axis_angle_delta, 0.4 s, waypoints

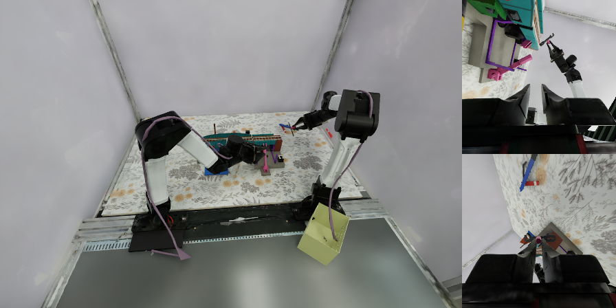R 410 -326 129, 57 33 -75, -70 -28 -66, 11. L 236 -117 137, 65 -71 -27, 28 -11 95, 28. Camera -381 67 707, 73 -6 -69, -8 -100 0

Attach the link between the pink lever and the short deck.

right position: -8.0 6.4 2.9; rotation: 1.00 0.00 0.01 26.8; gripper: 0.0
left rotation: 0.70 0.62 -0.36 0.1; gripper: 2.9
